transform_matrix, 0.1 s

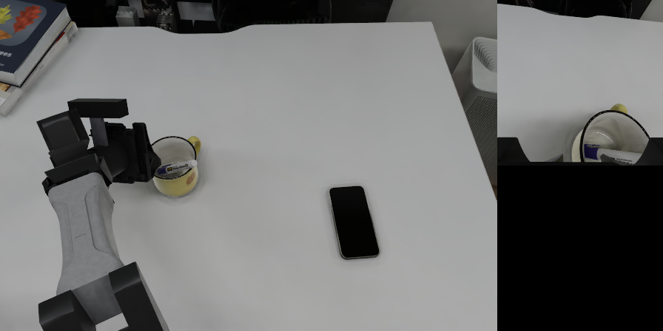R 569 169 79, 75 -31 -58, -21 -95 24, 45. Camera 147 -19 771, 52 -1 -86, 0 -100 1
matrix: 0.630 -0.208 0.748 0.569 0.061 -0.947 -0.315 0.169 0.774 0.244 -0.584 0.079; gripper: 0.045

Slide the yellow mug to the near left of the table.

matrix: 0.617 -0.197 0.762 0.583 0.063 -0.953 -0.296 0.167 0.785 0.231 -0.575 0.077
